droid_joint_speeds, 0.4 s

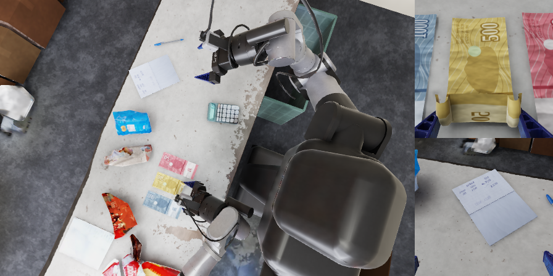R joints -17 -46 -28 -133 -61 90 -82, 436 -310 233, 78 24 -58, 29 -96 0, 103. L joints -60 53 -95 -143 -2 100 -21, 335 140 31, 77 0 -64, 0 -100 0, 64. Camera 285 -13 921, 4 -10 -99, -93 -37 0

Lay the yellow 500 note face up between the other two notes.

[0.00, 0.00, 0.00, 0.00, 0.00, 0.00, 0.00, 0.00, 0.01, -0.01, 0.01, 0.01, 0.00, 0.01, 0.00, 0.15]
